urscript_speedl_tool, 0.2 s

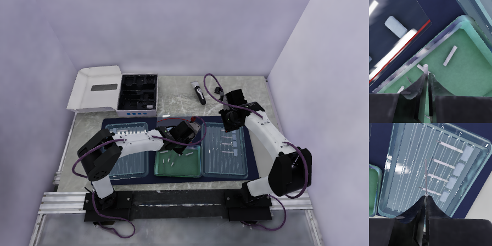R 215 820 465, -12 91 39, 95 0 30, 4. L 8 904 411, 33 85 41, 73 4 -68, 4. Camera 965, 2 86 52, 100 -3 0

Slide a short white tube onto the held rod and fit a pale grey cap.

speedl(in_tool([-0.007, -0.045, -0.006, 0.08, -0.08, -0.14]), a=5) # right
rq_move(255) # right
speedl(in_tool([0.032, -0.060, -0.004, -0.14, 0.74, 1.37]), a=5) # left
rq_move(255) # left
